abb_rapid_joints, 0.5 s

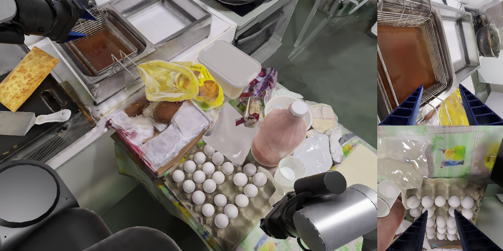R joints -74 -50 51 -106 -79 91 70, 374 -83 161, 7 9 -99, -100 2 -7, 48. L joints 115 85 95 -93 -39 -26 -129, 351 653 338, 71 26 -66, 71 -27 65, 64. Camera 153 -3 821, 33 35 -88, 73 -69 0
T_ROB_R: MoveAbsJ [-73.7,-50.0,51.0,-106.1,-79.2,90.9,70.0], vmax, fine, tool0;
T_ROB_R: g_MoveTo 48.0;
T_ROB_L: MoveAbsJ [114.7,85.1,95.0,-93.0,-39.4,-26.5,-129.1], vmax, fine, tool0;
T_ROB_L: g_MoveTo 63.9;

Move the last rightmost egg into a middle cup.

Stop;
